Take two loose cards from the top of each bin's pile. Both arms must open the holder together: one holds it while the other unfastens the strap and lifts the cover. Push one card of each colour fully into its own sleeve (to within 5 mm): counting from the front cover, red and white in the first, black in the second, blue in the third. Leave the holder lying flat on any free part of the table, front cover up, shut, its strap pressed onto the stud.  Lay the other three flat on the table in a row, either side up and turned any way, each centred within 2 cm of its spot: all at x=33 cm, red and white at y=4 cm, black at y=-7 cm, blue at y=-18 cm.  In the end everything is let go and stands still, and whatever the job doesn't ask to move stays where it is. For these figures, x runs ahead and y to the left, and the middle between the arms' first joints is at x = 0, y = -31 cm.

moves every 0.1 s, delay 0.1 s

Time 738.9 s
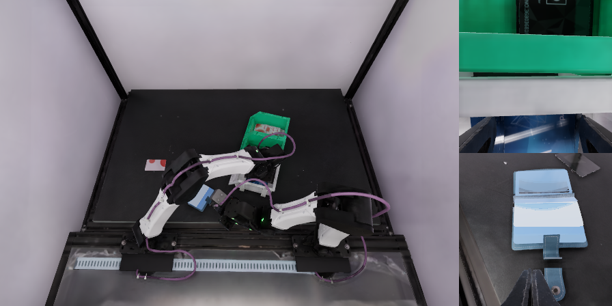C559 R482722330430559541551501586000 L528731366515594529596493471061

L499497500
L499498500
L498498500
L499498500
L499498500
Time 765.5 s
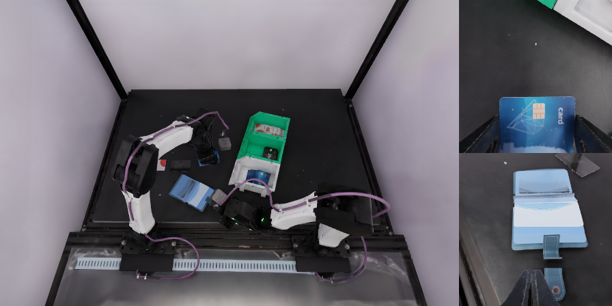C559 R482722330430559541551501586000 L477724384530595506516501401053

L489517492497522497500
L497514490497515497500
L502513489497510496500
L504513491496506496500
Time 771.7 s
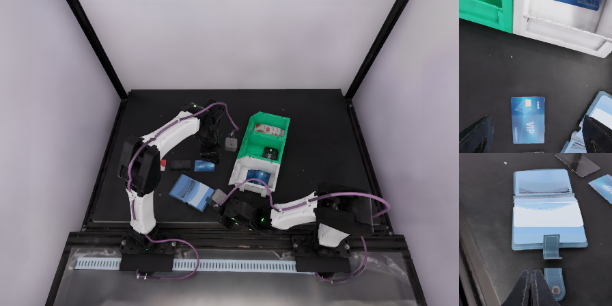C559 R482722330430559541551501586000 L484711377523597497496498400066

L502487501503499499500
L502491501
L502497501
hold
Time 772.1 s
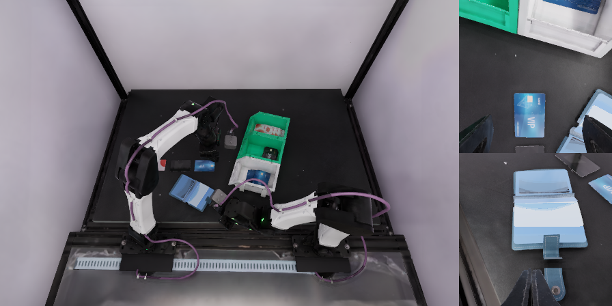C559 R482722330430559541551501586000 L484707378525597501498501400066

L501503501
L501503500
L501503500
L501503500
L501503500
L501503500
L501503500
L500503500
L500503500
L500503500
L500503499
L500503499
L500503499
L500503499
L508503496498493500500
L516504494498485499500
L523504491498478498500
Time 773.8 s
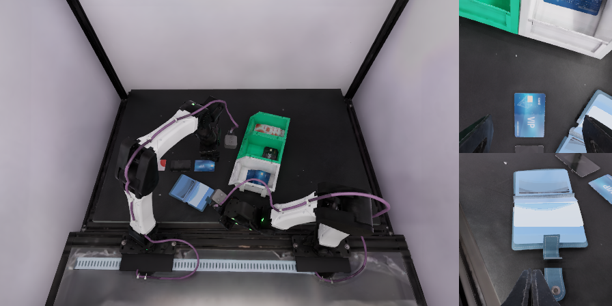C559 R482722330430559541551501586000 L486707377524597501501500400066

L526504492498474497500
L525503493498471497500
L524500495499470496500
L524500496500469496500
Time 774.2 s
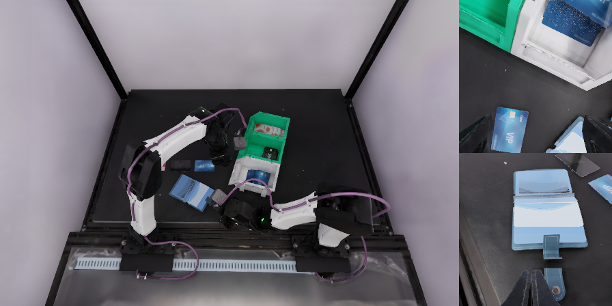C559 R482722330430559541551501586000 L494709373525597503523497403066

L524500495500469496500
L525498496501469496500
L525497497501469495500
L525498498501468495500
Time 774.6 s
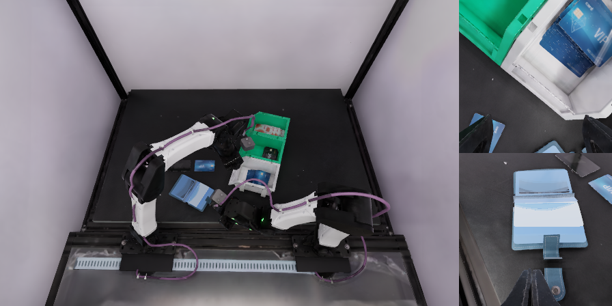C559 R482722330430559541551501586000 L502709370525597509546496411066

L524499498500468496500
L524500498500468496500
L525501499500468496500
L527499501501468495500
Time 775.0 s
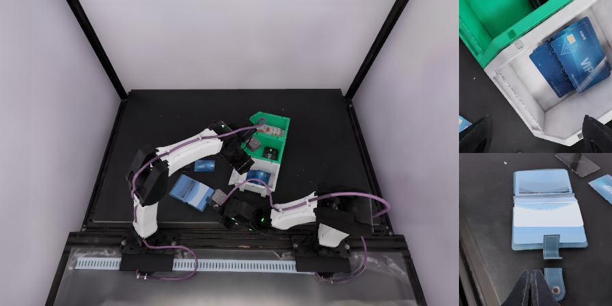C559 R482722330430559541551501586000 L509711366523597513568494427066

L529496503502468494500
L521494506503476495500
L520494507503477495500
L517494507502479496500
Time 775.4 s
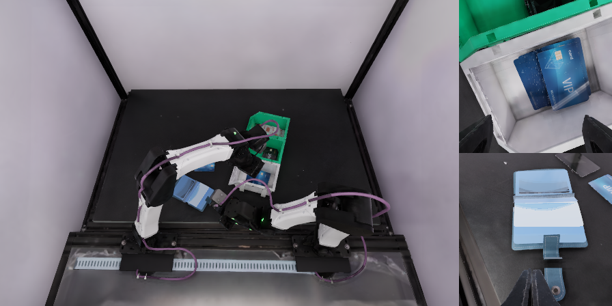C559 R482722330430559541551501586000 L515712363521596517582492444066

L518494506502479496500
L513495504502485497500
L509496502502486498500
L506496503502487498500
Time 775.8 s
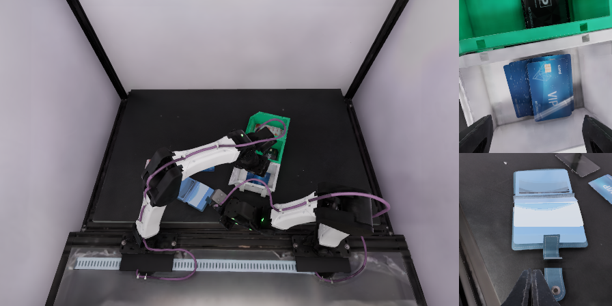C559 R482722330430559541551501586000 L520711363521596520589490456066

L508496504502487498500
L509497503502488498500
L510497503502488499500
L508497503502489499500
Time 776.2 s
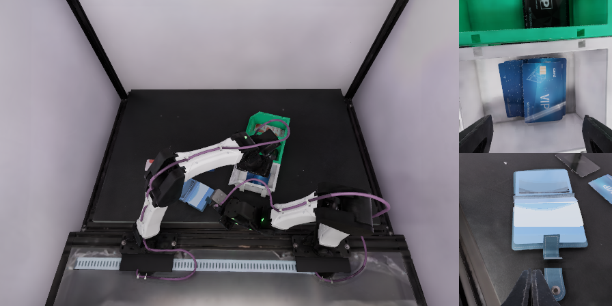C559 R482722330430559541551501586000 L523712362520596522593489465066

L505496504502492499500
L501496505502494500500
L499495506502496500500
L499495506503497500500
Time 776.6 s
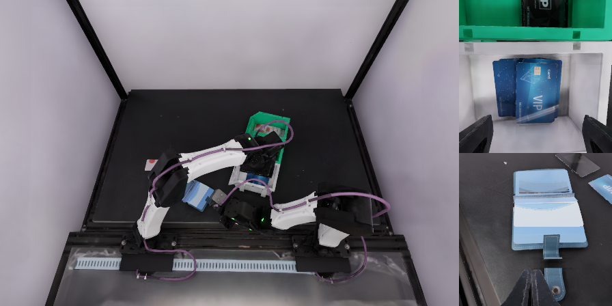C559 R482722330430559541551501586000 L524712362519596523595488470066

L499496506503498500500
L499496506503498500500
L500496505
L500496504
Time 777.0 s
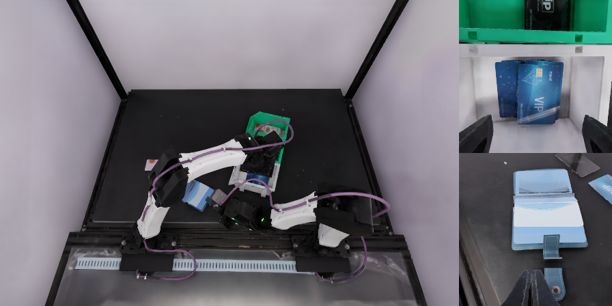C559 R482722330430559541551501586000 L524712363518595524595489471066

L501496503
L501497502
L501498501
hold
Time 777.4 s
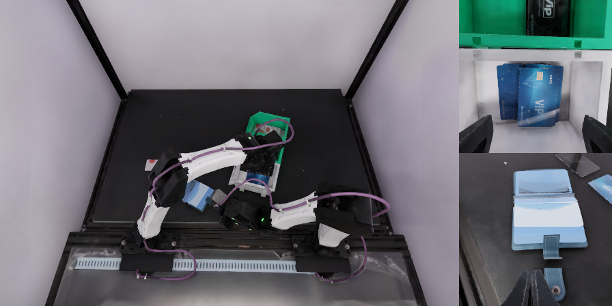C559 R482722330430559541551501586000 L524711363518595526595489472066

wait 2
L502511503501502501500
L505523506502503501500
L507534509503505502500
L507541510504506503500
L504537507503507504500
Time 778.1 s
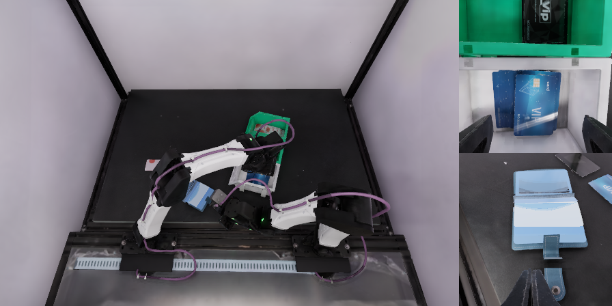C559 R482722330430559541551501586000 L526716365518595527595490470066

L504531504502506503500
L504524503502505501500
L503522502502504501500
L501523500501503502500
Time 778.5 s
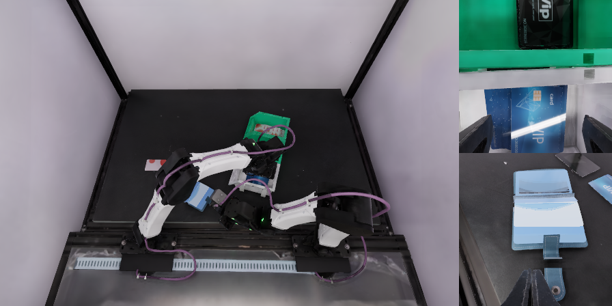C559 R482722330430559541551501586000 L527722366518594528594491468066

L500523499501503502500
L499522499500503502500
L498521498500503502500
L499520499500503502500
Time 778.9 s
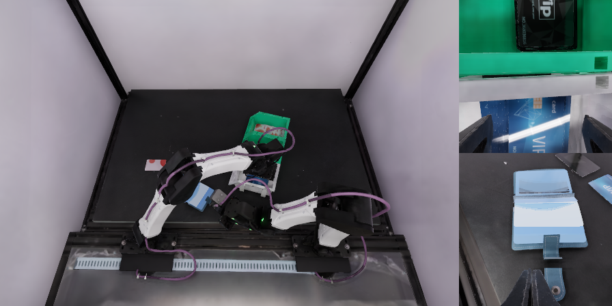C559 R482722330430559541551501586000 L528725367518594529594491468066

L499521498500503502500
L498520498500503502500
L497517497500503502500
L497514497500503502500
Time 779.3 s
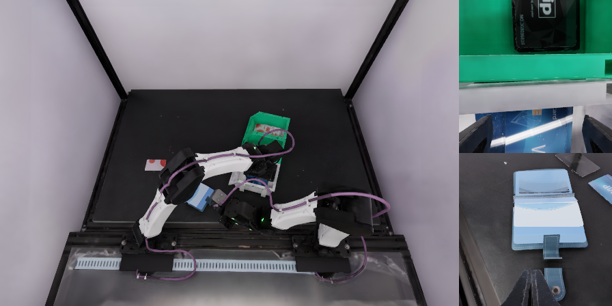C559 R482722330430559541551501586000 L528728367518594529594491468066

L497511497500503502500
L497511498500503502500
L497511497500503503500
L497510497500502503500
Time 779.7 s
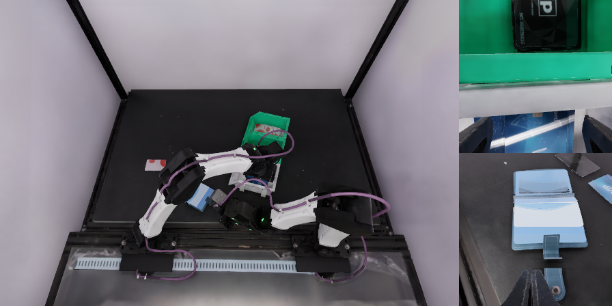C559 R482722330430559541551501586000 L528729367518594529594492467066

L498507498
L499503498
hold
hold
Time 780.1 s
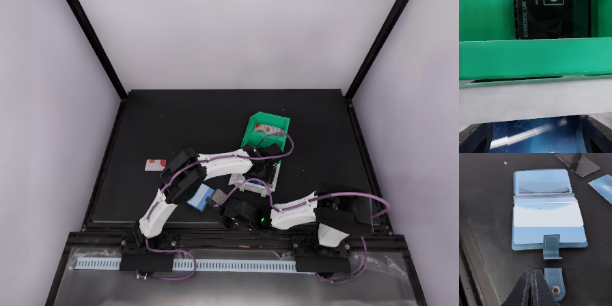C559 R482722330430559541551501586000 L527731366517594528594494466066

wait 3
L501501500
L501503500
L501503500
L501503500
L500502500
hold
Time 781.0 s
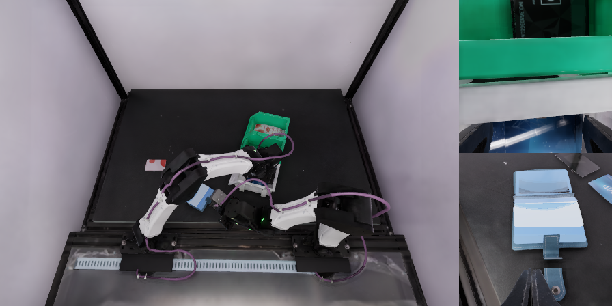C559 R482722330430559541551501586000 L527731366517594529594494465066

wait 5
L500502500
L500502500
L500502500
hold
hold
hold
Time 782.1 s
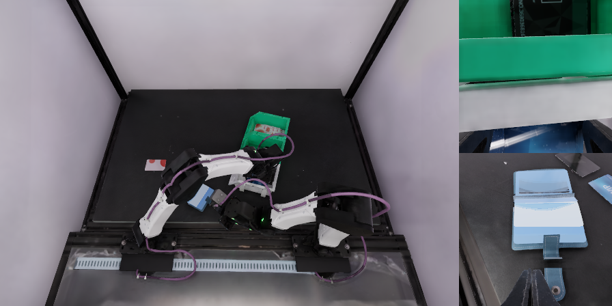C559 R482722330430559541551501586000 L527732366517594529594494465066

hold
hold
L500501500
hold
hold
hold
hold
hold
L500501500
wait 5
L500499500499500498500
hold
hold
L502496500
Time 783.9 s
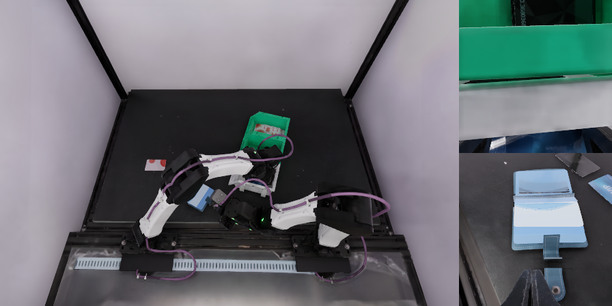C559 R482722330430559541551501586000 L527734366517594528594494465066

L502495500
L502496500
L501496500
L501496500
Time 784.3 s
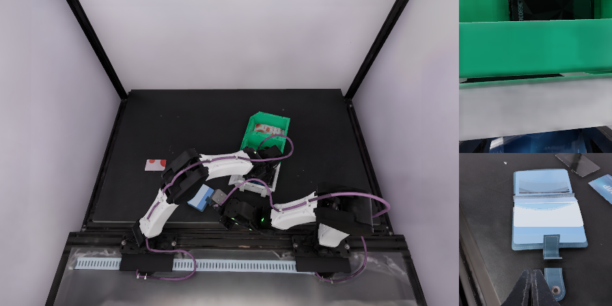C559 R482722330430559541551501586000 L527733366518594528593493465066

L501496500
L501496500
L501496500
L500496500
L500496500
L500496500
L500496500
L500496501
L500497501
L500497501
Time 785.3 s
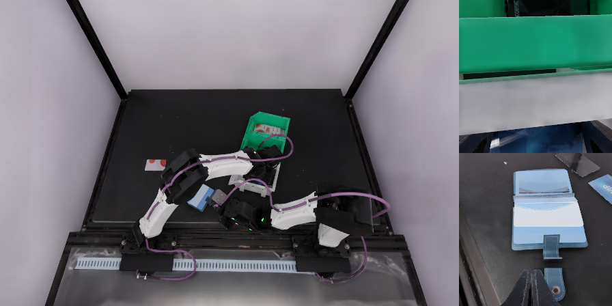C559 R482722330430559541551501586000 L528733365519595527593492465066

L499498501
hold
hold
hold
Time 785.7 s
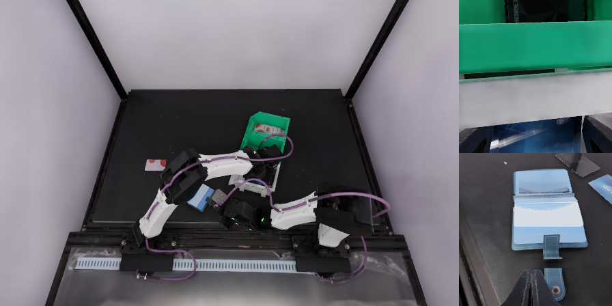C559 R482722330430559541551501586000 L528732365519594527593491465066

hold
hold
L498500501
L498500501
L498499501
L498499501
L498499501
L498500501
L498500501
L498500501
L498500501
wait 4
L497501501
L496500501
L497500502
L500499502
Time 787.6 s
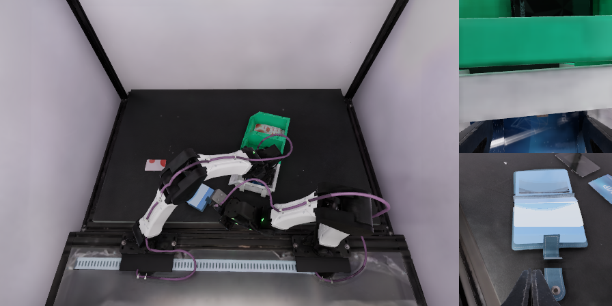C559 R482722330430559541551501586000 L526733366518595527594492466066

hold
hold
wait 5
L501500501500501499483
L501499501500501499483
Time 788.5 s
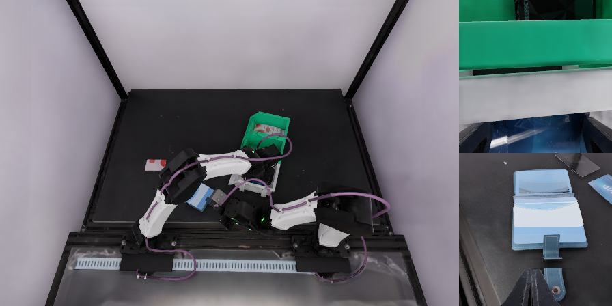C559 R482722330430559541551501586000 L526732366518595527594492466061

L501500501500501499488
L501500500
hold
hold
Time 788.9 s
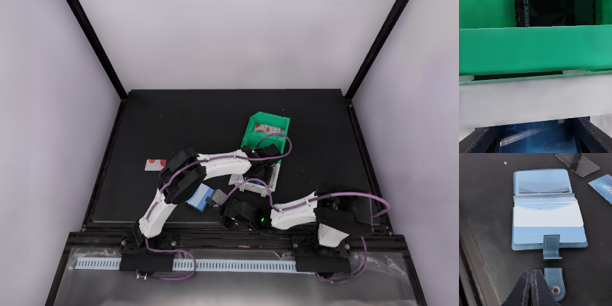C559 R482722330430559541551501586000 L526732366518594528593492465053

L501500499500500499506
hold
hold
hold
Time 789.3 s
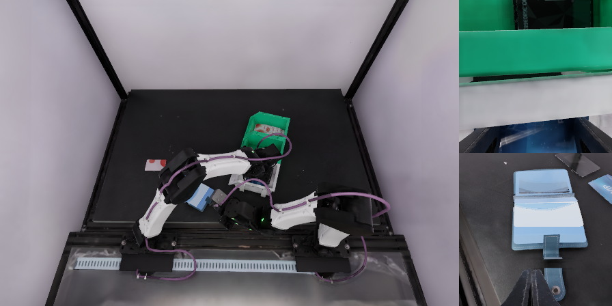C559 R482722330430559541551501586000 L527732366519594528593492465053

hold
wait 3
L500500499500500500514
L500500499500500500505
hold
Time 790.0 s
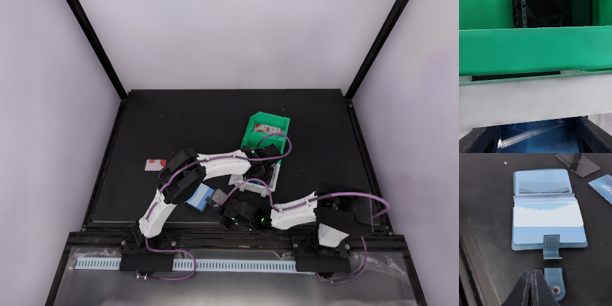C559 R482722330430559541551501586000 L526732366519594528593491465063

L500499500500500500495
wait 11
L500500500500500501500
L500501500500500502500
hold
hold
